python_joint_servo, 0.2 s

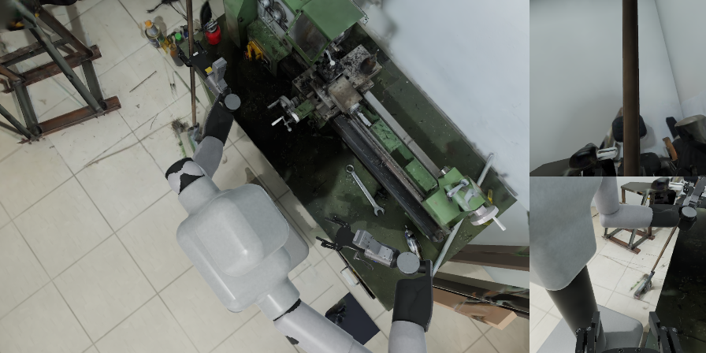R joints -65 109 39 -109 65 -19 72, 228 -124 204, -41 81 -42, 90 42 -7, 59. L joints -1 10 -30 -76 10 -6 62, 266 685 147, -2 97 23, 98 6 -19, 52. Camera 64 -27 1329, 11 13 -99, 79 -62 0
right.servo_j([-1.131, 1.900, 0.678, -1.896, 1.136, -0.327, 1.249])
right.gripper.move(0.059)
left.servo_j([-0.010, 0.167, -0.525, -1.326, 0.173, -0.102, 1.079])
left.gripper.move(0.052)

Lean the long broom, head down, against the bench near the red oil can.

right.gripper.move(0.060)
left.servo_j([-0.004, 0.143, -0.511, -1.353, 0.190, -0.090, 1.096])
left.gripper.move(0.053)
